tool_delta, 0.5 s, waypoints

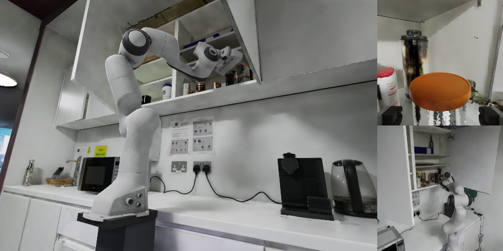R 281 -619 977, 91 22 35, 36 -1 -93, 78. Camera 158, -1 -25 97, 100 -3 0

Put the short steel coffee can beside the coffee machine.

R501494531501502499501
